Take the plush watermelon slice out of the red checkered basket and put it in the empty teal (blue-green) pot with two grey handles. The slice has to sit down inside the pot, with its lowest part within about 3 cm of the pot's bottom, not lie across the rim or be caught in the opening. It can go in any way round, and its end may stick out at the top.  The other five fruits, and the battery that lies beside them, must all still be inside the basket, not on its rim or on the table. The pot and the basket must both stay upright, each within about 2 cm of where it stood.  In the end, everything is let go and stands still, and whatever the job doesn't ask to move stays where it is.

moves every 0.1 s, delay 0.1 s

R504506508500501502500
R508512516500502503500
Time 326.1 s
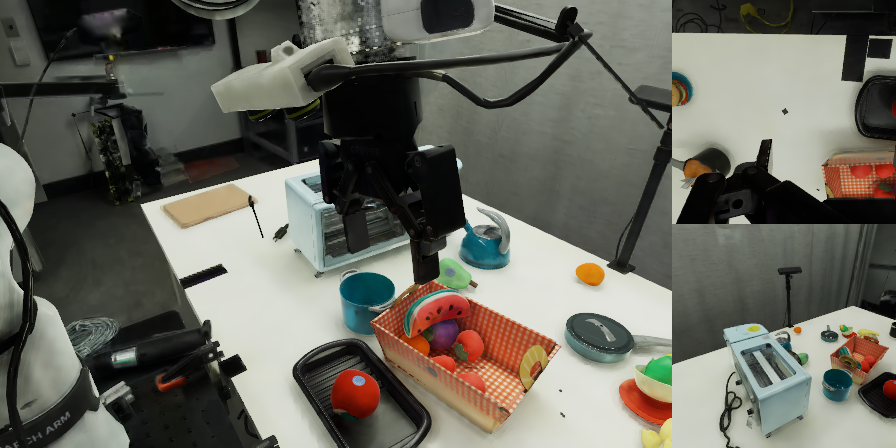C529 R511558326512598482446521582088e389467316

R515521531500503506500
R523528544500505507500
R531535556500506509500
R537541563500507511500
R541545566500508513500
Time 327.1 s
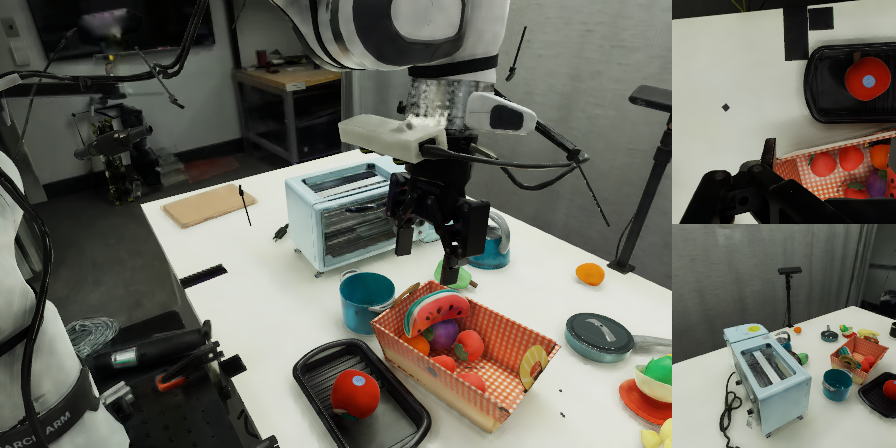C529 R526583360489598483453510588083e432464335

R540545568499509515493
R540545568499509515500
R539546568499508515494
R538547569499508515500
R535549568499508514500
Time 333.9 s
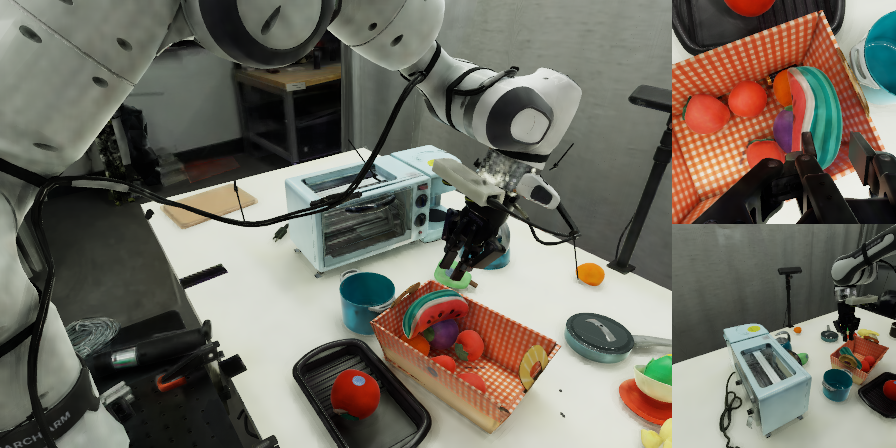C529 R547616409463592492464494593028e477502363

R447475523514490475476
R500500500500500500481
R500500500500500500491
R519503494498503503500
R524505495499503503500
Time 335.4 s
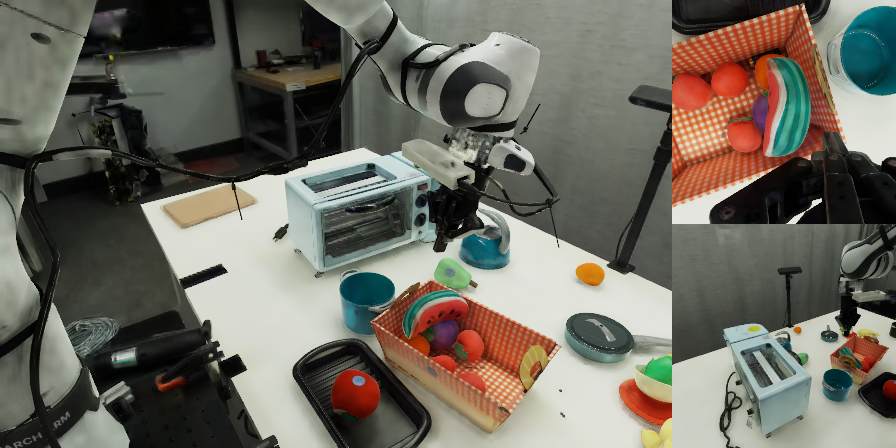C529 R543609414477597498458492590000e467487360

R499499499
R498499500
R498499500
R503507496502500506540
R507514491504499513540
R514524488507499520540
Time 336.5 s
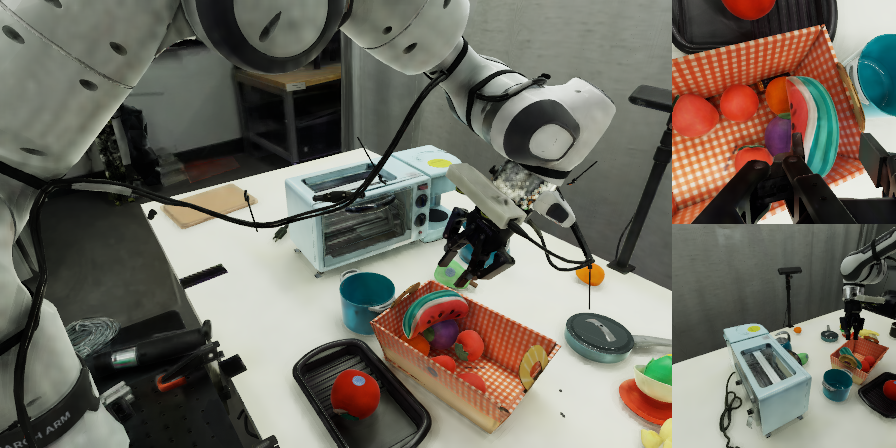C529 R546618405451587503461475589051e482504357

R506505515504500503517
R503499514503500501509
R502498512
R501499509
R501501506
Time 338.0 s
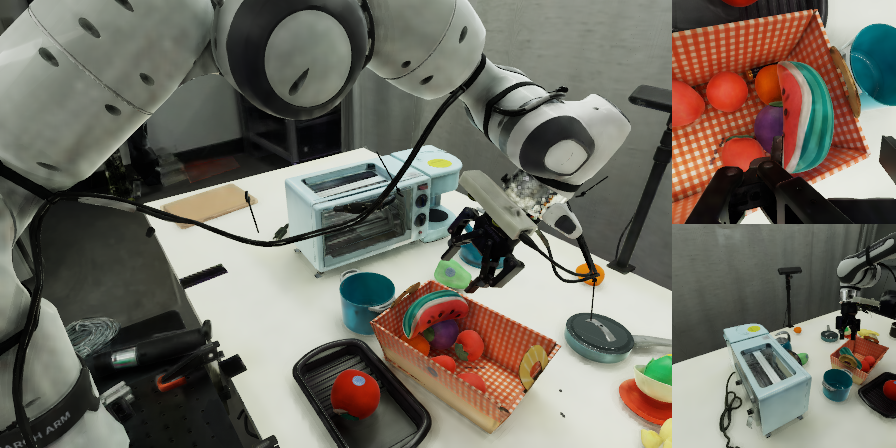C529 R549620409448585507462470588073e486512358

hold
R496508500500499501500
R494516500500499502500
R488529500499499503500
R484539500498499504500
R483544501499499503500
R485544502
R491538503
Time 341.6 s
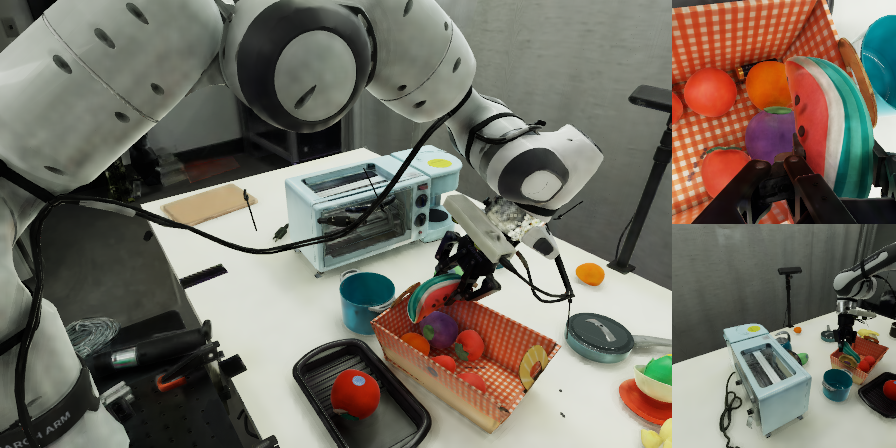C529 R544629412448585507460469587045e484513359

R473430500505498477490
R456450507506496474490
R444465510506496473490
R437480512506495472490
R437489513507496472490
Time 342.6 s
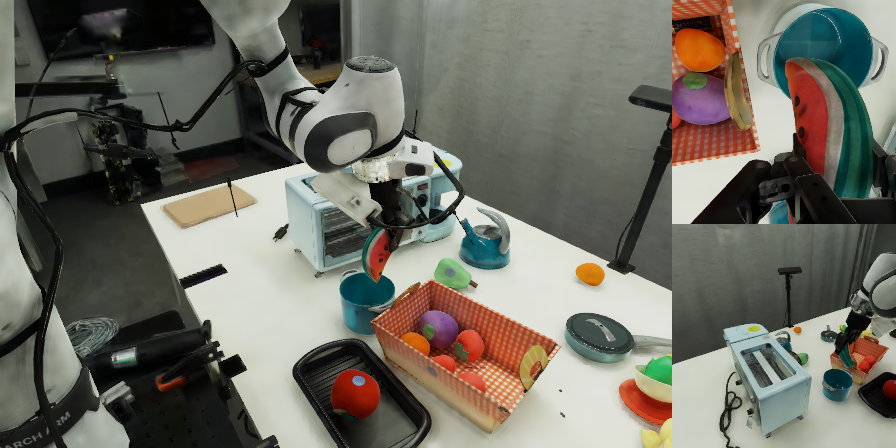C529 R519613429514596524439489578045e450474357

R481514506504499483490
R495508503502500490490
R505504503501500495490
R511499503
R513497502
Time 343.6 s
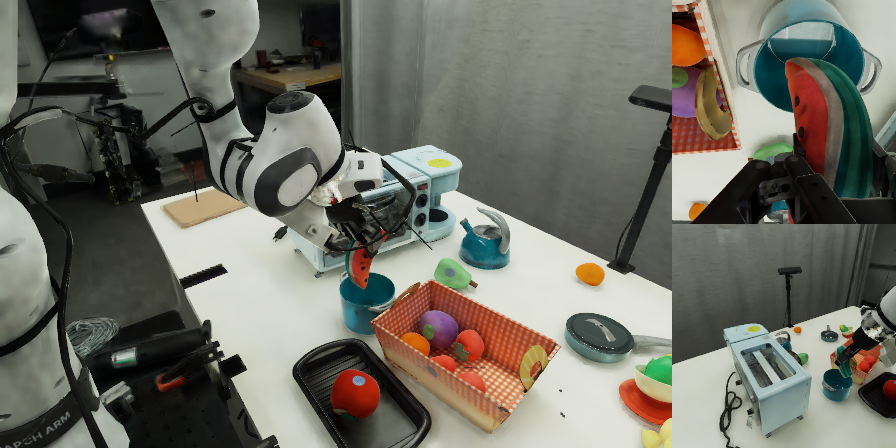C529 R512617431532590530436497577045e445475364

R501502502
R500503501
R499503500
R499502499
hold
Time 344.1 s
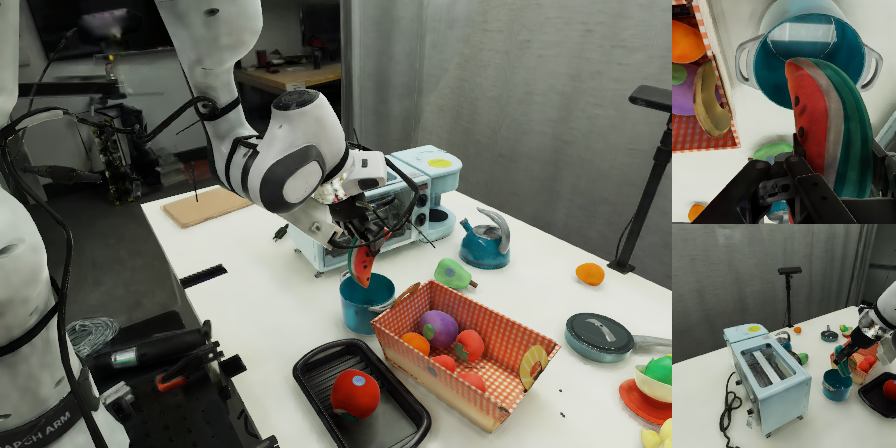C529 R512617431531590530436497577045e446475364

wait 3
R499509500
R499519499
R500533501
R502543504
R504549507
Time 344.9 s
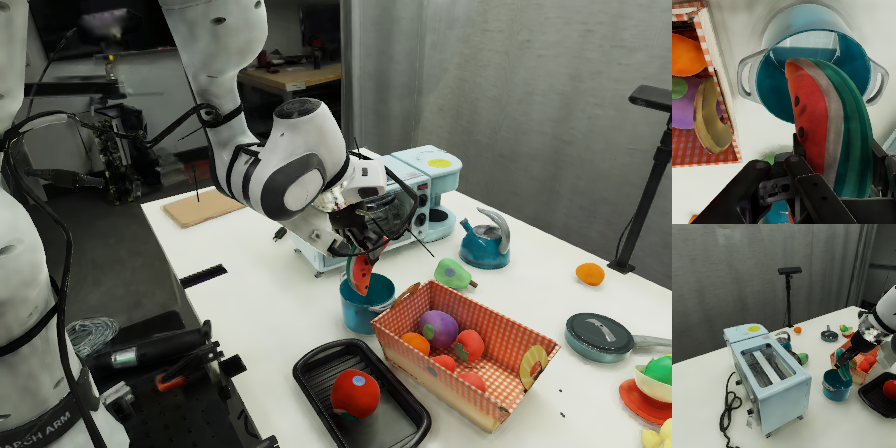C529 R512622430530591528436497577045e448478366

R505551509
R506545510
R506537510502500498490
R507527510502500498490
R506519510503500498490
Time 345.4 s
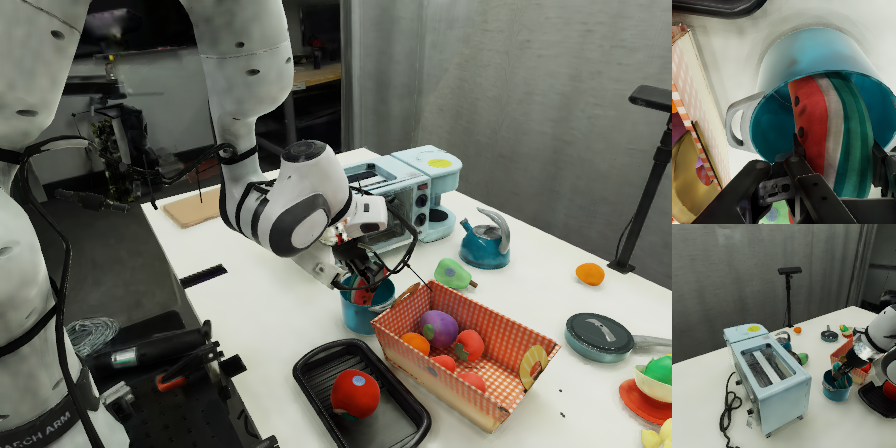C529 R512639430529592527436498577045e457489375

R505510509503500498490
R503504507503500498490
R503500505503500498490
R502498504503500498490
R501498504502500498490
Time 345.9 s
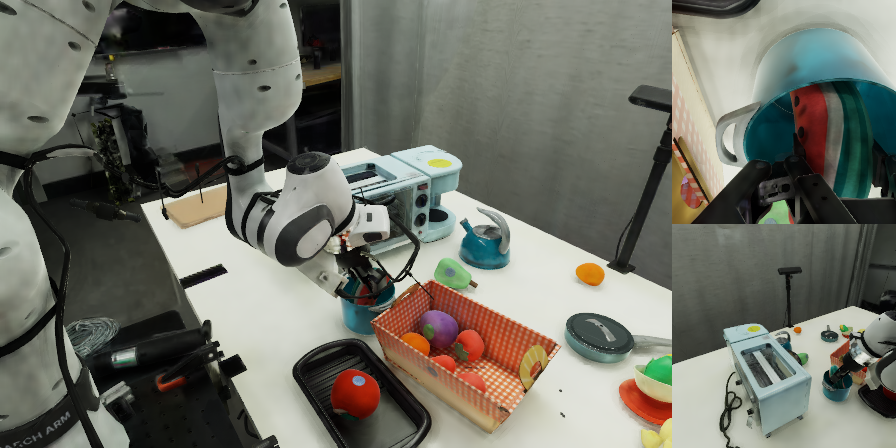C529 R513643432529592527436497577045e459493377

R501498503502500498490
R500499503
hold
hold
hold
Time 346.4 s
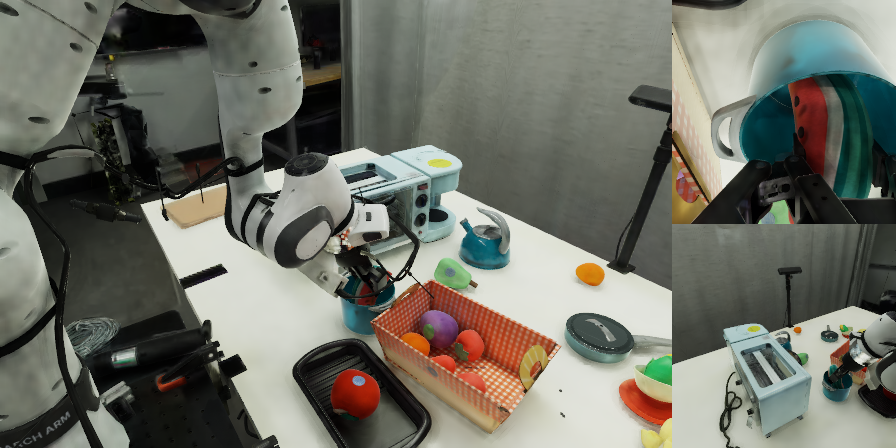C529 R514642433530591529436497577045e460493377

hold
hold
R500499499500501500521
R500499499500501500521
R500498499500501500521
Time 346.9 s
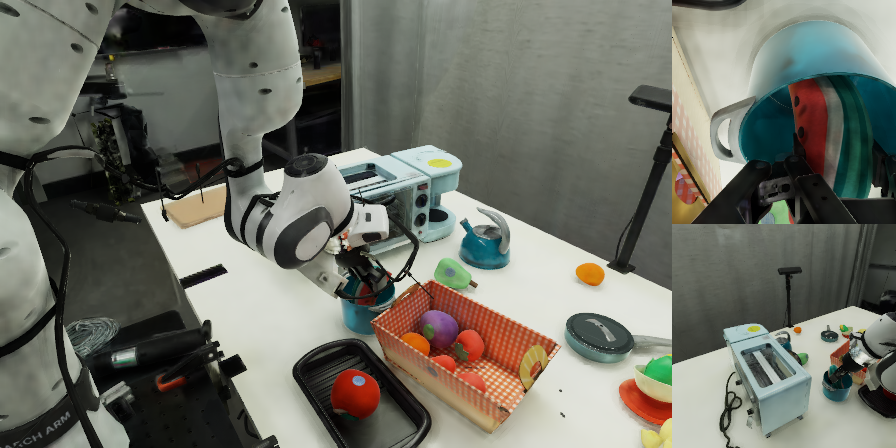C529 R514643433531591529436497577048e460494377

R500498499500501500514
R498488498500500500506
R495477496
R492459493500500500511
R488444489499500500511
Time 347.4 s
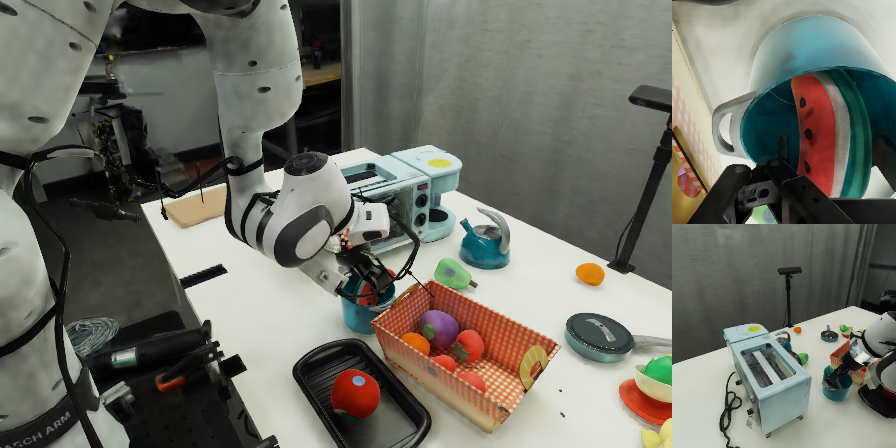C529 R514641433531590530436497577065e458492376

R484437486498500501523
R481436483497499502515
R482447483497499502512
R484458482497499502506
R487475483497499502500
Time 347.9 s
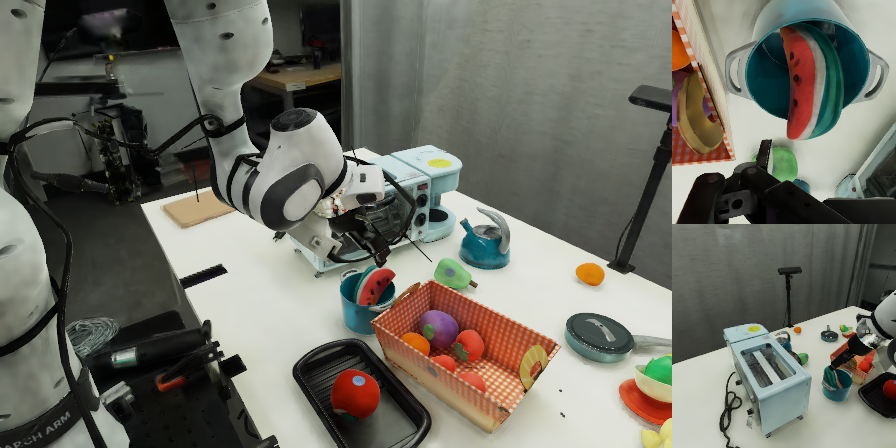C529 R513622433533589531437496578088e449479368

R489487486497499502500
R492495489497498502500
R493499491497498502500
R495499492497498502500
R495499492497498502500
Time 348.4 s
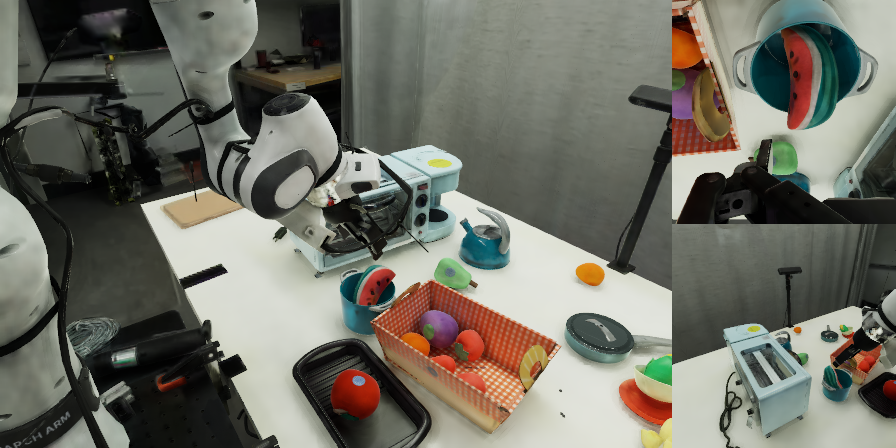C529 R511617430532589531437496578088e445475364

R496497494497498501500
R498497495
R499497497
R499499499
hold
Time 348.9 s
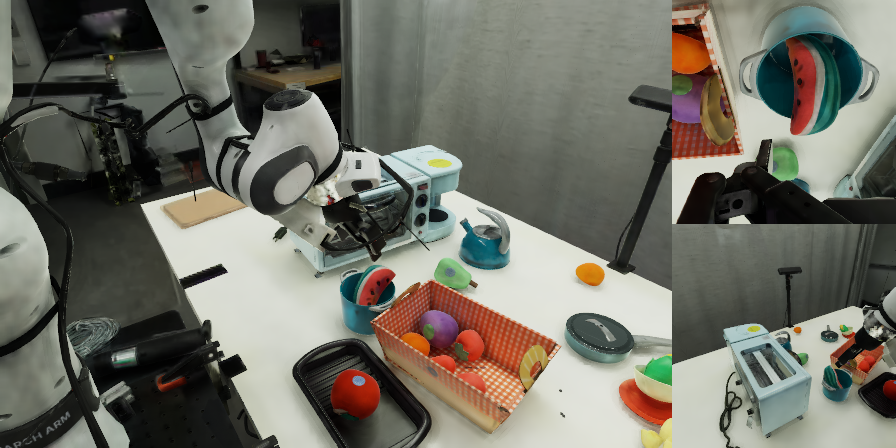C529 R510617429531591529436497577088e444474363

hold
hold
hold
hold
hold
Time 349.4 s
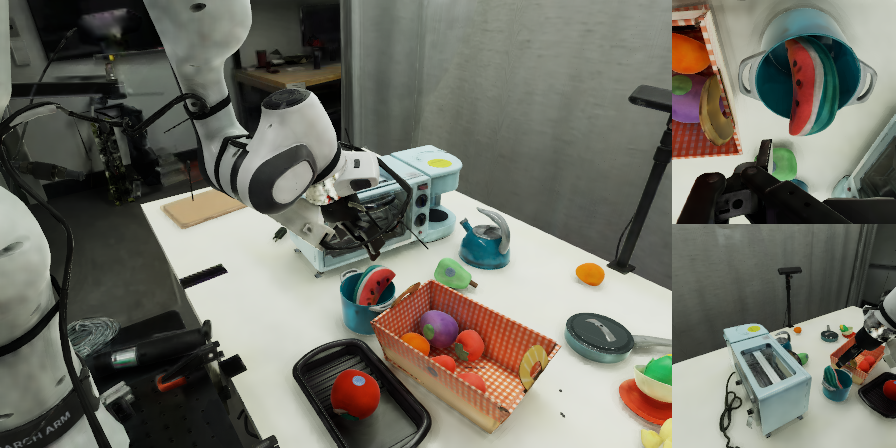C529 R509617428531591529436497577088e443474363

hold
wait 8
R501500502
R502499502
R502499502
R502499502
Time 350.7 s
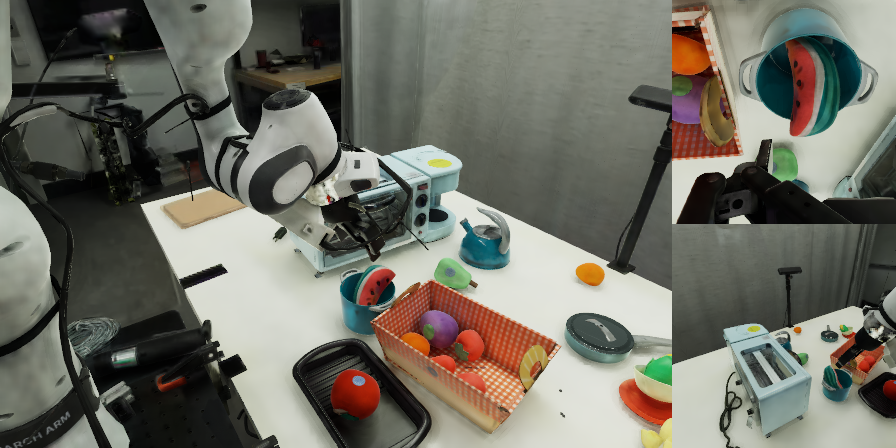C529 R509617429531591529436497577088e444474363

done
